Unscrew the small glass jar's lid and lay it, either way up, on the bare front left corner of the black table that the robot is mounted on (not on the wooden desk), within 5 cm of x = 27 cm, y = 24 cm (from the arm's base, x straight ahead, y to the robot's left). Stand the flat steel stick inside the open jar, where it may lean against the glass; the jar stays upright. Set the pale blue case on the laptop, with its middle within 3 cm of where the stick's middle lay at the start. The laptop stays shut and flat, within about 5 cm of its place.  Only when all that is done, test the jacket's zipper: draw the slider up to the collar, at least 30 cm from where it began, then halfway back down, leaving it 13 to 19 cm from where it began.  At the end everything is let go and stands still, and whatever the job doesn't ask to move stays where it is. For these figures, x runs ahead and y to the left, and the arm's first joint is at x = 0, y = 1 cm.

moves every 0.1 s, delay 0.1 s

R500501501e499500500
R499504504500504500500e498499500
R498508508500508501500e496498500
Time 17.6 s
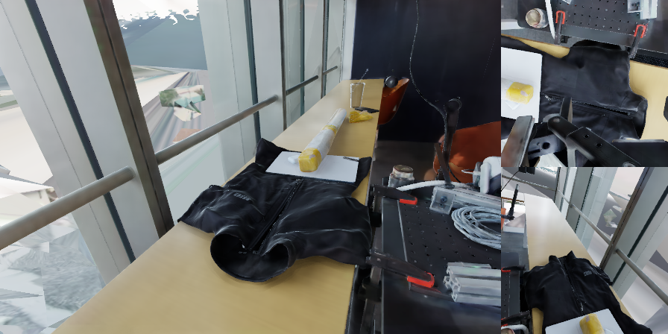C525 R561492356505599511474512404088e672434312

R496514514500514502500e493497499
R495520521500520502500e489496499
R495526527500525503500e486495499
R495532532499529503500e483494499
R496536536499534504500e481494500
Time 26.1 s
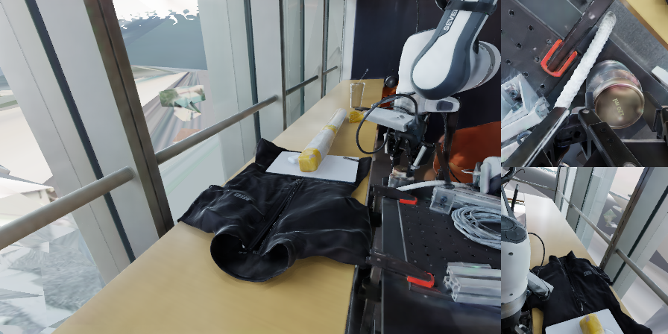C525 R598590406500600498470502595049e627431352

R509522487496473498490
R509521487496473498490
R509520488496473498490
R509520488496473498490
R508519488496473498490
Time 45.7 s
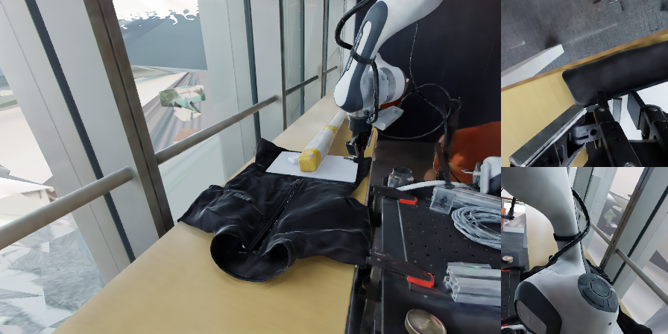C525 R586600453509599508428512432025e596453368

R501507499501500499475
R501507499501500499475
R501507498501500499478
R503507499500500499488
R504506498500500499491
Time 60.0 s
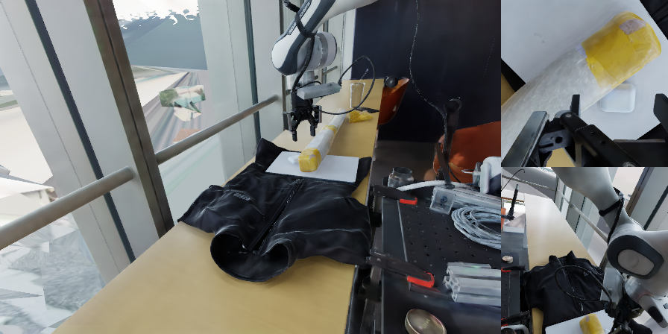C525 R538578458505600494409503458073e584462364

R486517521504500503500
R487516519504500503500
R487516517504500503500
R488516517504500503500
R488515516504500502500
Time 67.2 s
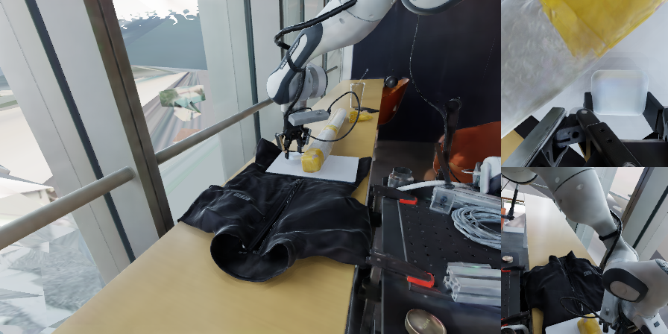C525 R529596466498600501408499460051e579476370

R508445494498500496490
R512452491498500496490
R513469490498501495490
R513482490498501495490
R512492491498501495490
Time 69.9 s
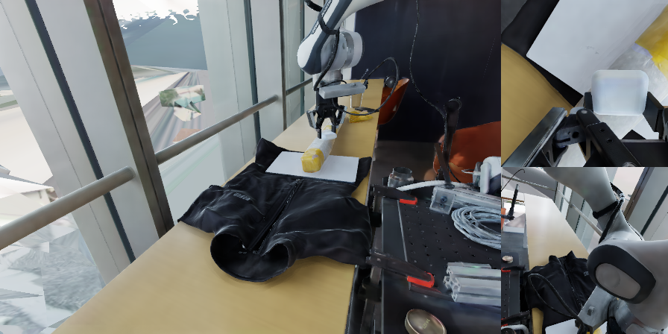C525 R563579462504600497402503480051e590455363

R539497498503511504490
R538504499503511504490
R536511500503511504490
R525511502504508504490
R513521505504505503490
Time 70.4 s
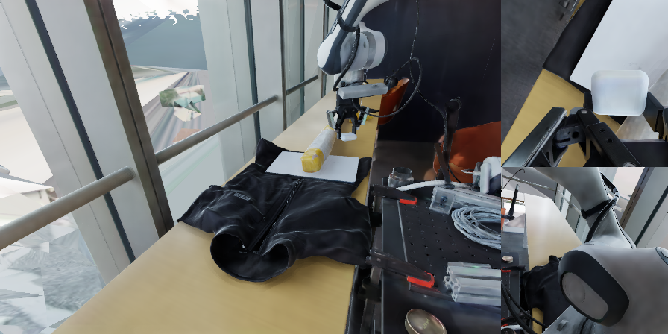C525 R579581458504600496400503493051e594451362

R503528508504503503490
R497525511504501504490
R496529514504500503490
R497529516504500503490
R498529517504500502490
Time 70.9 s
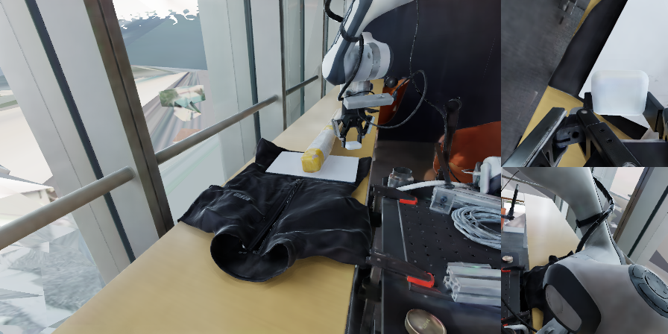C525 R580589456503600496400502496051e593453364

R497526518504499502490
R497520519504499502490
R496517519504499503490
R495515520504499503490
R495515520504499503490
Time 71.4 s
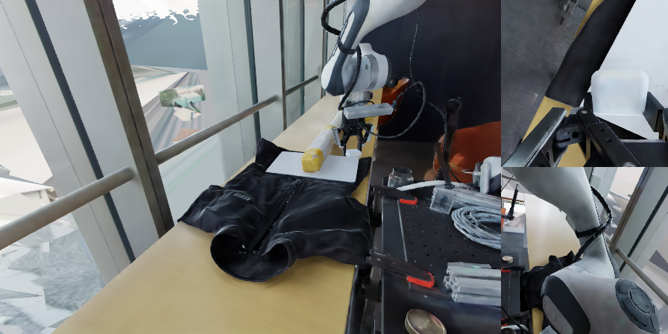C525 R581595456503600497400503496051e591456366

R495514520504499503490
R496512519504500503490
R496509519504500502490
R496507519504500502490
R495506519504499502490
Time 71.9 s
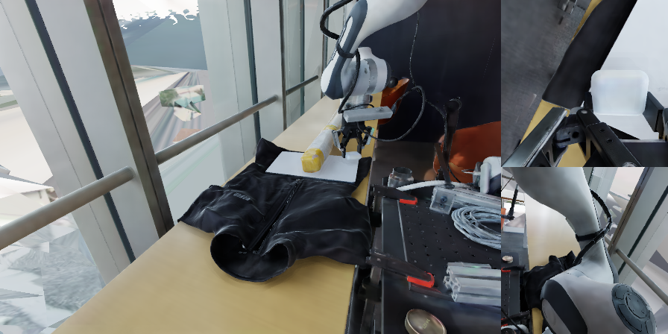C525 R581597456503600497400503496051e590457367

R496508519504499503490
R497510516503499502490
R499511511
R499509508
R498506506501500501516
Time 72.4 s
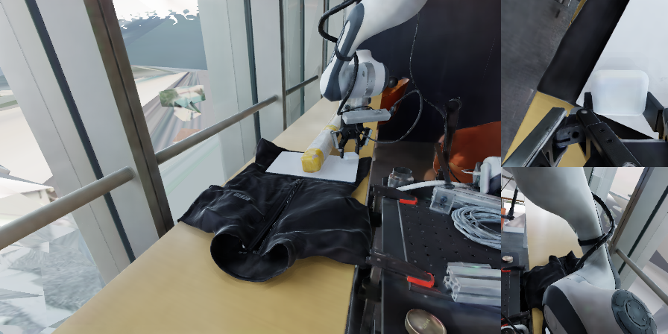C525 R580599459501600499400501495051e590459369

R498504505501500501516
R498502505501500501516
R499502505501500501509
R499502505
R499502504
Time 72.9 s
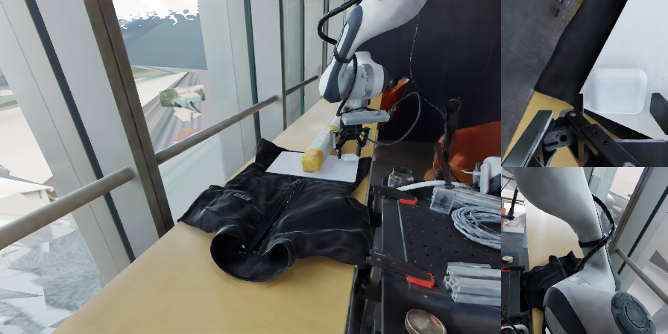C525 R580600460501600499400501496067e589460369

R500502503
hold
hold
hold
hold
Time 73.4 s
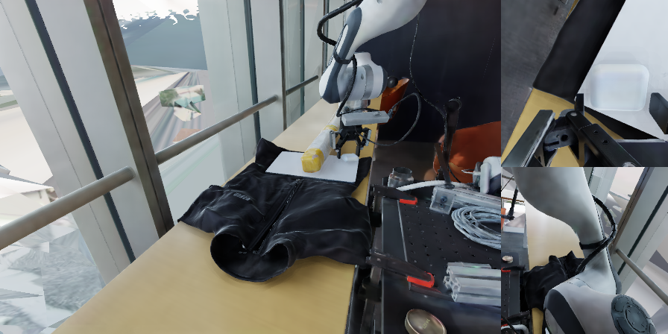C525 R580600461501600500400501495066e589460369

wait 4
R499484499
R498469498
R486456488500504500500
R475447475499508499500
R467452462497510499500
R466460454497511499500
R471469454496511498500
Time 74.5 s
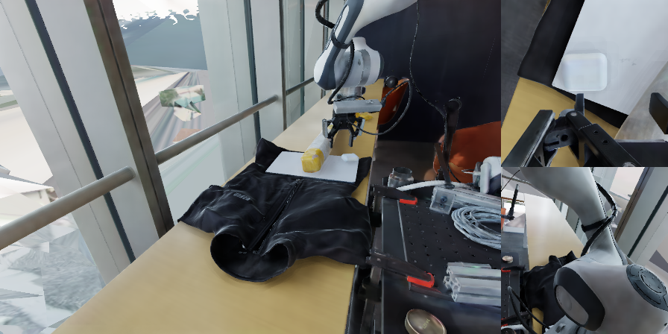C525 R570588460499600503400499501066e590455363

R475478456496512497500
R475483458496513497500
R475486461497514497500
R473490462497514497492
R472492462497514497492
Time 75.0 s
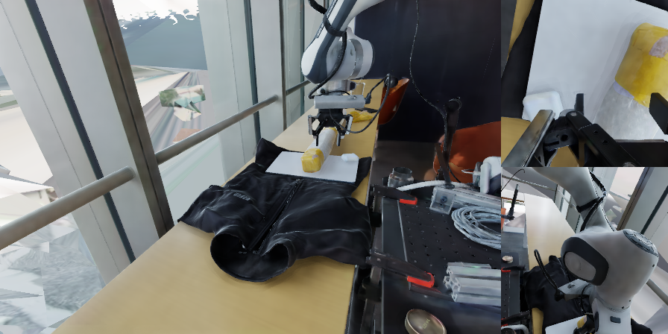C525 R555582448498600502401498515065e588451353

R472494463497513497494
R471494465497513497500
R470494466497513497500
R470495469497513497500
R469501470498513497492
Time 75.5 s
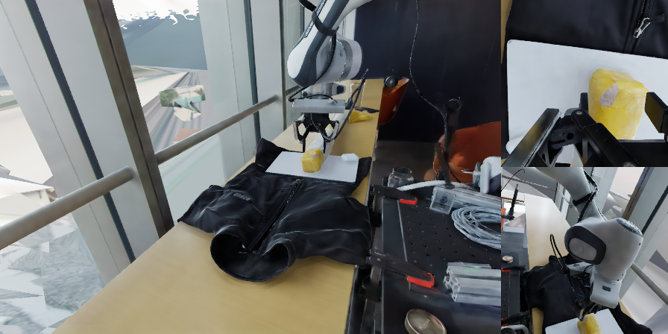C525 R541582437497600501404497529058e586451347

R471507473498513496492
R475511476498512496494
R482511482498510496500
R489515489498507497500
R495517493498505497500
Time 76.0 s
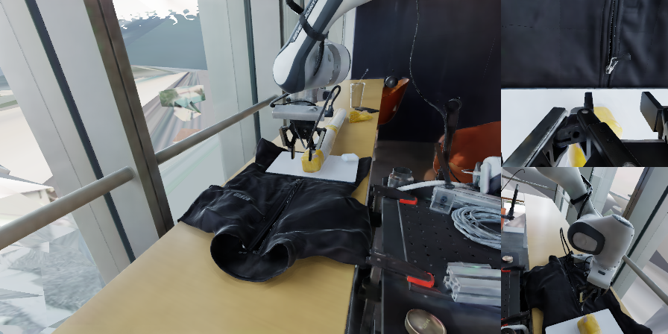C525 R530584429498600501408498540050e582454343

R499517495498504498500
R500516496498503498500
R499514497498503498500
R498512498
R498510499
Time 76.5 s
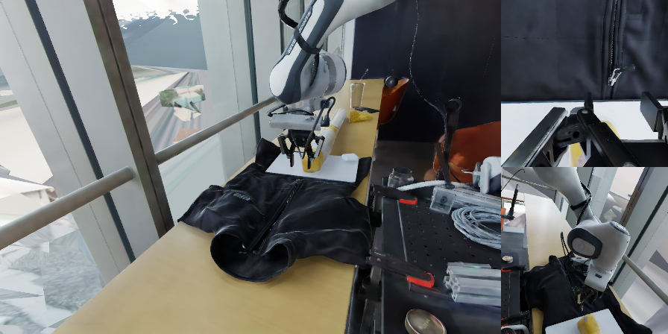C525 R530590427500600500409500541050e579458343

R498510499
R498510499
R498507499
R499504499
R499502500
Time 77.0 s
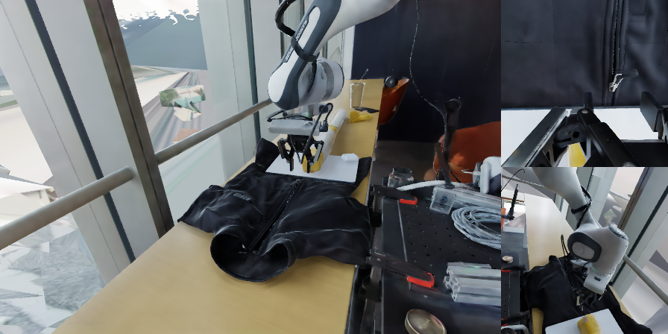C525 R529593427501600500409501542050e577459343

hold
hold
hold
hold
hold
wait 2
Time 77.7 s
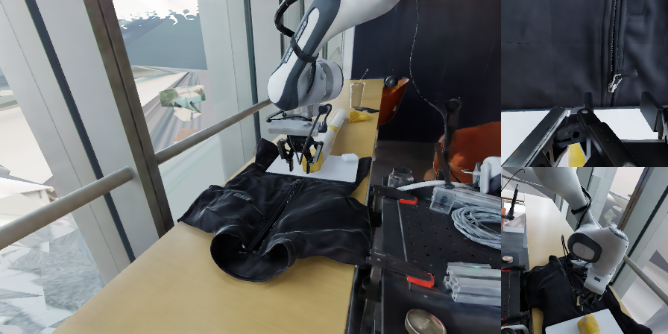C525 R529594427501600499410501543050e577460343

hold
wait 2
R499504500
R497509501
R497514502
R497518503
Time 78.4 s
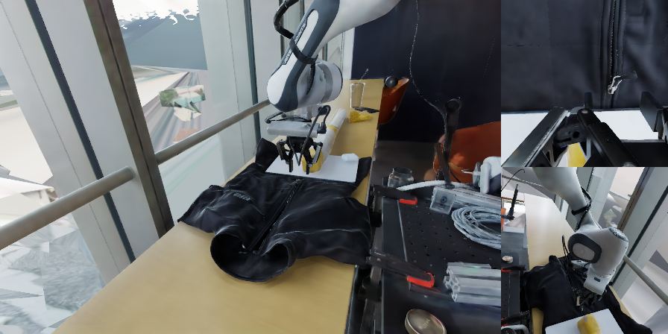C525 R529595427501600499410501543050e577461344

R499520503
R499520503
R500515502
R500511502
R500505502502499501484
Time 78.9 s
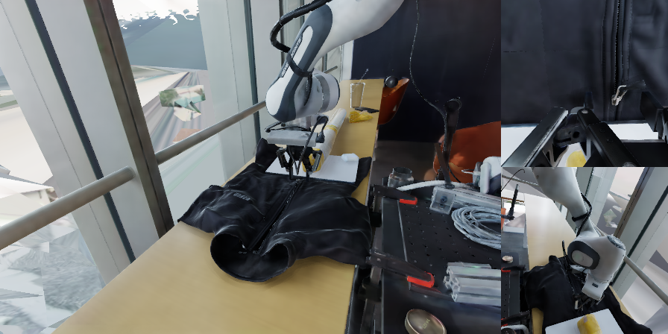C525 R529601427502600498410503545050e574465345

R499502503502499502484
R499500503502499502487
R500499502
hold
hold
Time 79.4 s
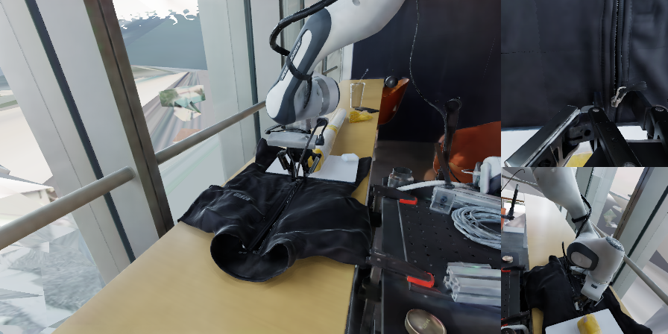C525 R529602427501600499411502545034e574465346

hold
R502500499
R502500499
R501500498
R501499498
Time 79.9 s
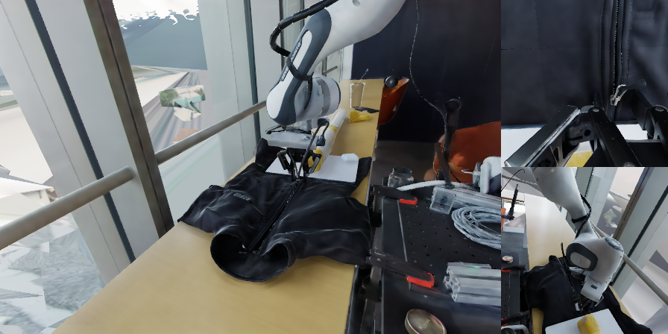C525 R529602428500600500410500544034e574465346

R500499498499500500466
R500498499499500500466
R500498499499500500469
R500498499499500500480
R500498499499500500486
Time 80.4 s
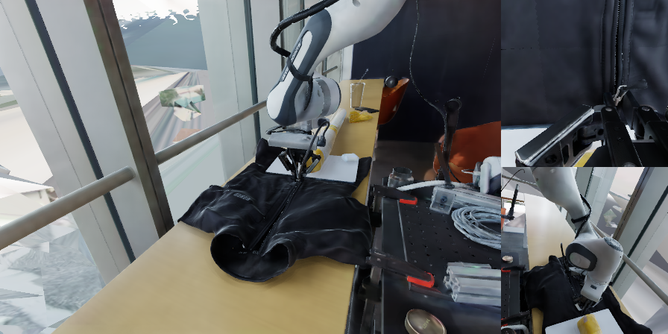C525 R529603427500600500410500544015e574465345

R500498499499500500486
R500498499499500500486
R500498499
R500498499
R500498499
R500498499
R497498493
R494498487
R490499479
R486499471
R482499462
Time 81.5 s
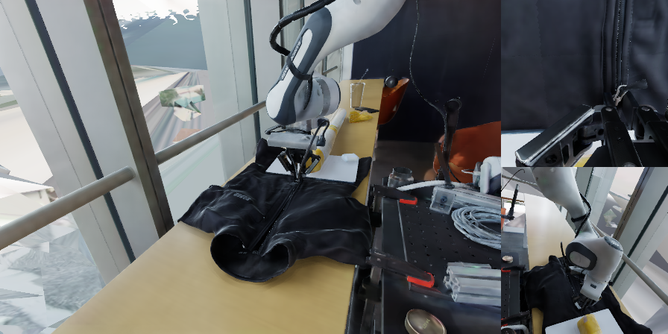C525 R527602424500600499410501543015e574465344

R478498455
R482498463
R481498463
R481498463
R485499472503501500490
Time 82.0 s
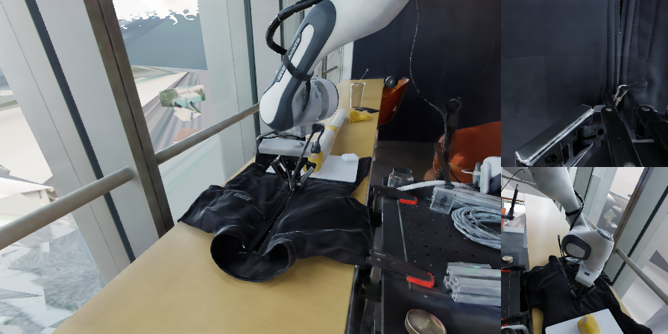C525 R521602410501600497410502543015e574463338

R483499468503501500490
R482499465503501500490
R485499473504502500490
R483499469504502500490
R482498467504501500490
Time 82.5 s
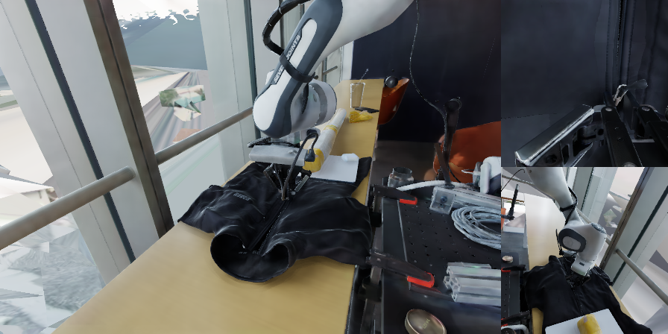C525 R515602399501600496410502543015e574462332

R486499474504501500490
R484498471504501500490
R482498468504501500490
R485498475504501500490
R483498470504501500490
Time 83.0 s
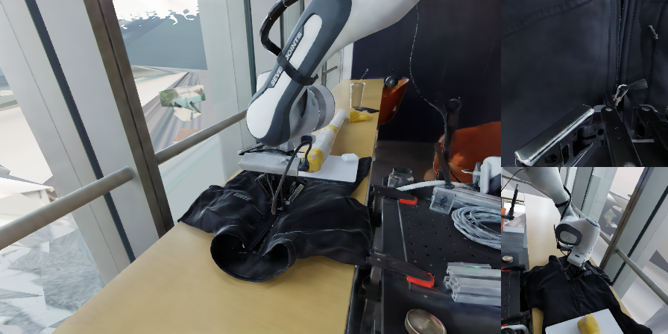C525 R510602387501600496410502543015e574462326

R481499467504501500490
R485499475504501500490
R482499471505501500490
R481499468505501500490
R484499475505501500490
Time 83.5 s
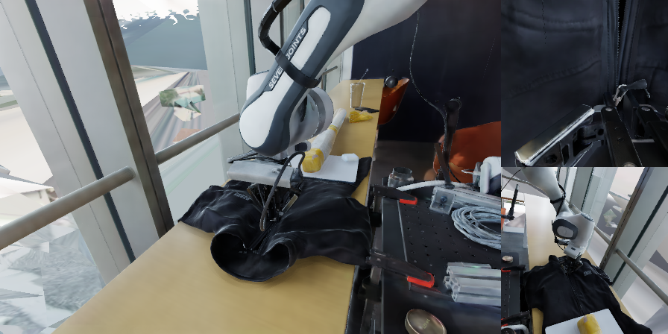C525 R504602376500600496410502543015e575462321

R482500473505501500490
R483500474504501500490
R483501476504501500490
R484501478504501500490
R485501482505501499490
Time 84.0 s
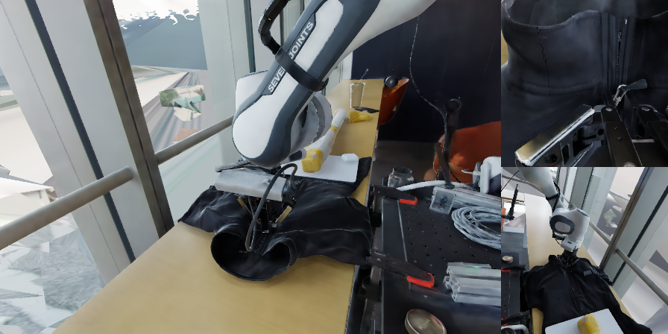C525 R499601365500600496410502543015e575462316

R487502485505501499490
R488502489505501499490
R491503494504501499490
R492504496504501499490
R492504496504501499490
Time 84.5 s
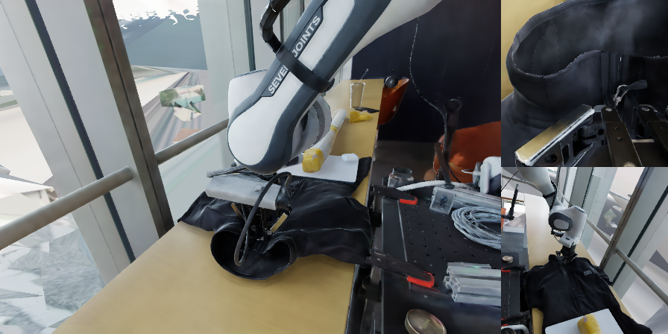C525 R496600359499600496410501543015e576462314

R491504495504501499490
R490504493504501499490
R491504494504500499490
R492505497504500498490
R494505500504500498490
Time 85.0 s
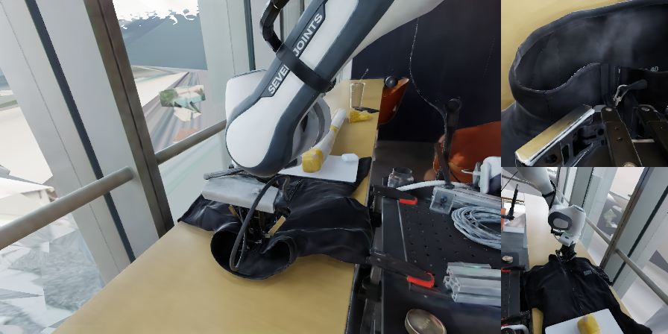C525 R495600356499600496410501543015e576462313

R494505502504500498490
R495505502505500498490
R495505503505501498490
R495505503504501499490
R495504503503500499490
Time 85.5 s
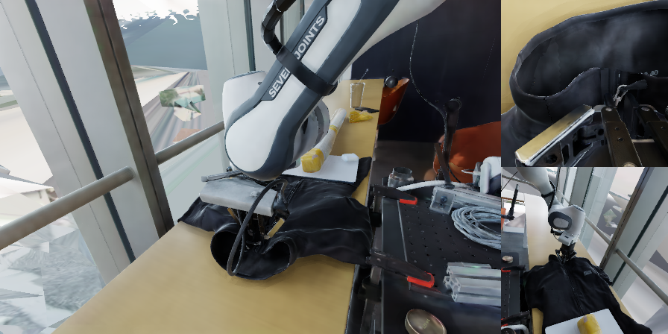C525 R495601355500600497410501544015e576463312

R496502504
R497500505
R498499504
R500499503
R501499502
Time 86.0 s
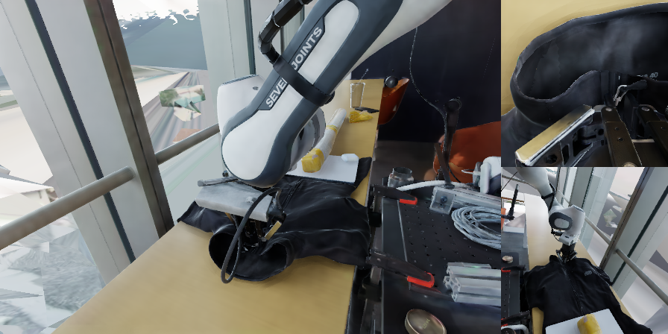C525 R493601356501600499410501544015e575464311

R501499502
hold
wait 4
R505500504
R509500509
R514500517
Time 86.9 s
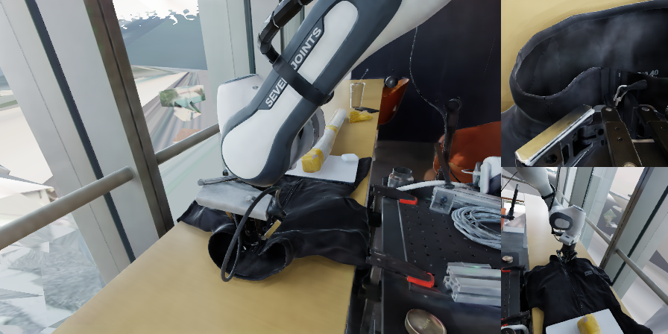C525 R494601357501600500410501544015e575464312

R518501524
R523501532
R526501538
R522500530
R522499530498501502490
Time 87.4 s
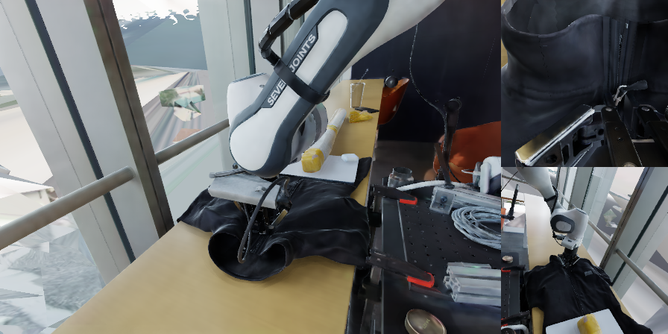C525 R499602367503600502410502543015e574464314

R522499530498501503490
R518498522497500503490
R520498526497500503490
R521498529497501503490
R518499521497501503490
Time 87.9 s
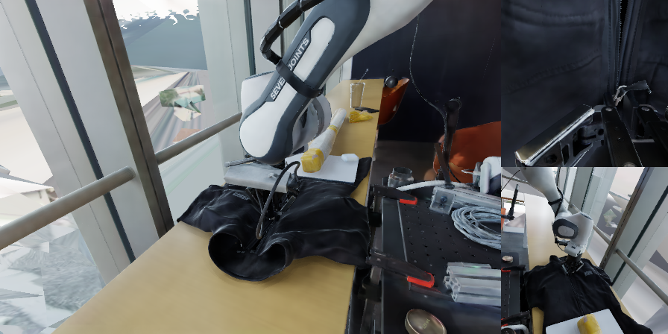C525 R505602380503600502410502543015e574463320

R516499519497501503490
R514498516497501503490
R512498513497501503490
R510498512497501503490
R507498506497501503490
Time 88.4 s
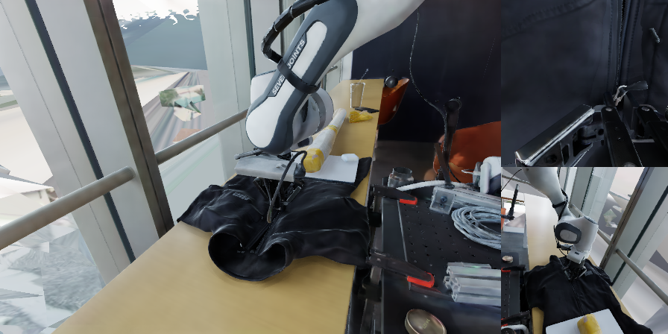C525 R510602390504600502410502543015e573463324

R505498501497501504490
R503498496497501504534
R501498494497501504534
R501498493497501504534
R502499493497501503524
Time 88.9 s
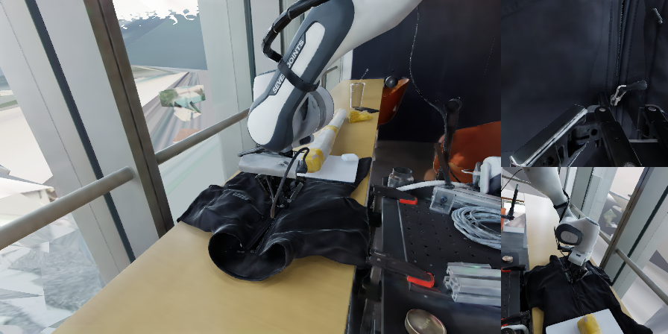C525 R511602392503600502410502543029e573463326

R502499493497501503514
R502500494498501502505
R501500495
R500501497
hold
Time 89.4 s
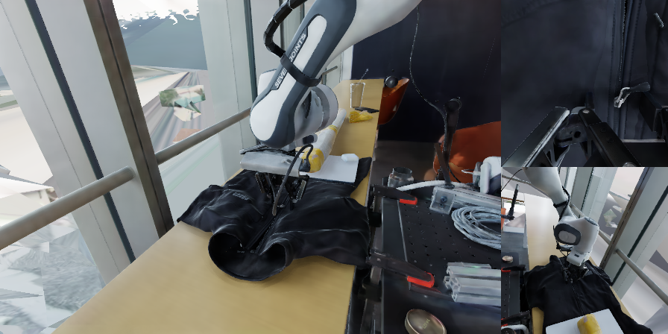C525 R511601390500600500410501544048e575461327

hold
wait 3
R500493501
R500486501
R500471501
R501458501
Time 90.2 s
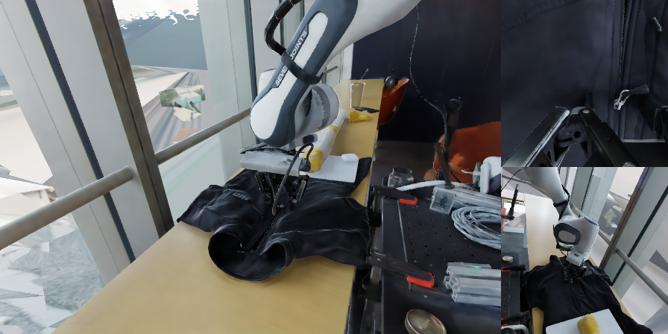C525 R511600390500600500410500544048e576460327

R504445500
R507438496499500497500
R509443493499501496500
R510450493499501496500
R512468493499501496500
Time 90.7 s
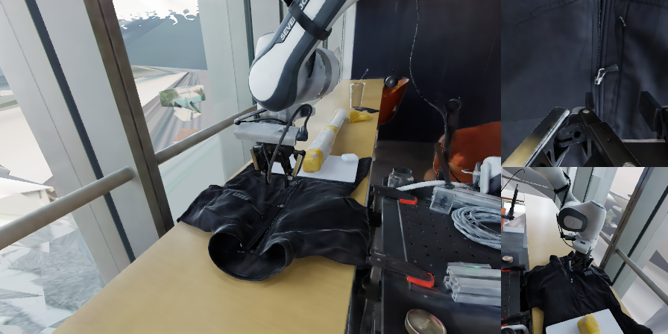C525 R508583392497600500410497543048e582452326

R512482494500501496500
R512493496500502495500
R511497497501502495500
R509498498501501495500
R508497498501501495500
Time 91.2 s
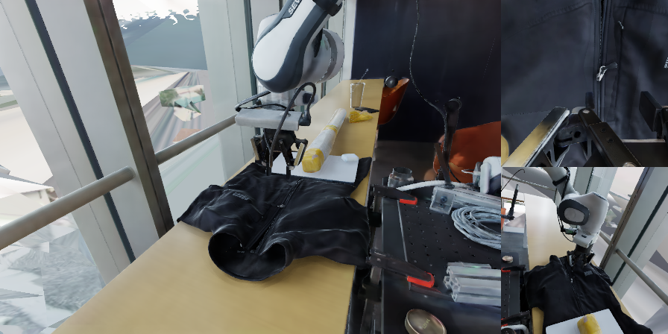C525 R509577391497600499410498543048e586448326

R506496498501501496500
R503497499
R501498500
hold
hold
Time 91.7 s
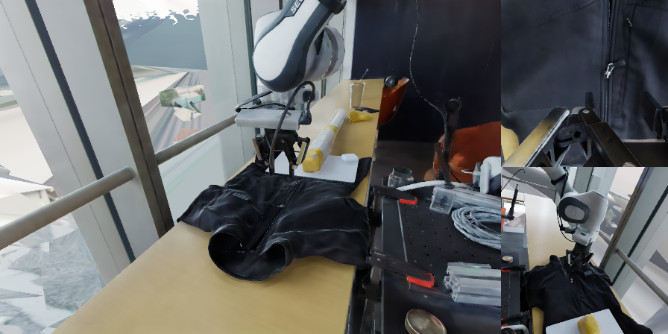C525 R511577390501600500410501544048e587448325

hold
hold
hold
hold
hold
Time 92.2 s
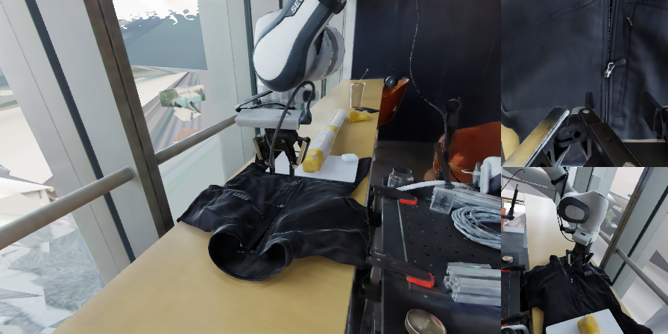C525 R511577390501600500410501544048e587447325

hold
hold
hold
hold
hold
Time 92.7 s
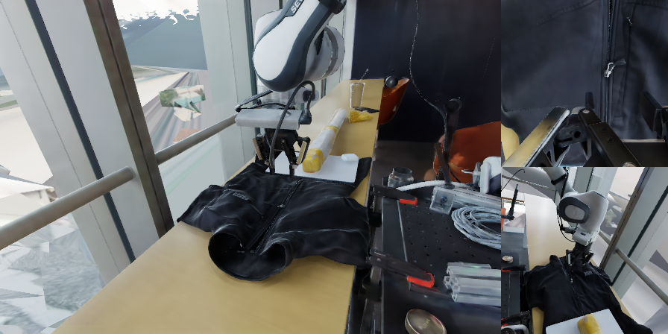C525 R511576390501600500410501544048e587447325

hold
hold
hold
hold
hold
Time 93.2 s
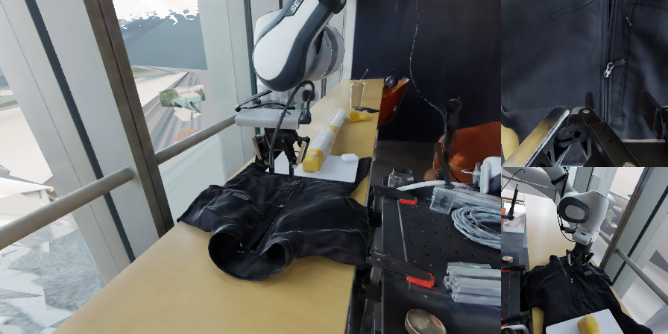C525 R511576390501600500410501544048e587447325

done
